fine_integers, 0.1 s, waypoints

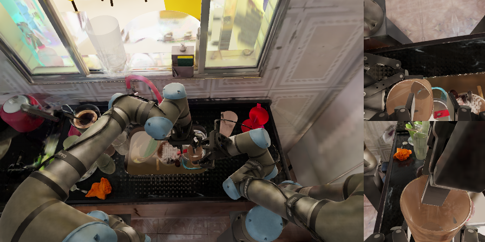R 283 -76 285, 9 78 -62, 99 -11 1, 58. L 286 -45 337, -26 -13 -96, 10 98 -16, 49. Camera -115 -31 1179, 55 1 -84, -2 -100 -2
28307,-7621,28537,-17813,-16055,-8716,5795,28574,-4521,33730,-1694,-28708,2086,4884

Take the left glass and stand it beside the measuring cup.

28289,-7618,28541,-17781,-16106,-8698,1750,29062,-4212,35546,-1688,-28688,2188,4871
